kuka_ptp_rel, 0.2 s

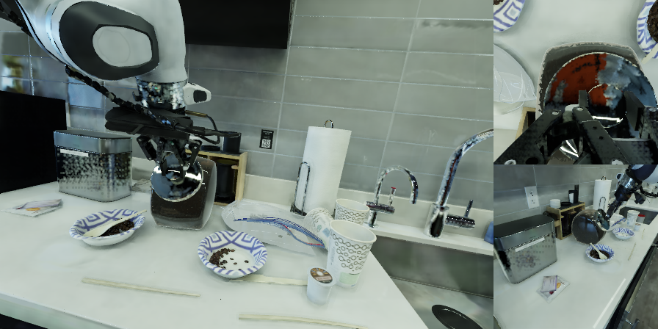R joints 46 -4 -36 -136 16 155 -36, 572 113 174, 34 22 -92, -51 86 2, 42. Camera 267 -280 301, 84 51 -18, 54 -84 11

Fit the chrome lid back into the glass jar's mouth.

PTP_REL {A1 0.17, A2 0.34, A3 -0.11, A4 0.63, A5 -0.45, A6 -0.60, A7 0.50}
GRIP(2.0)
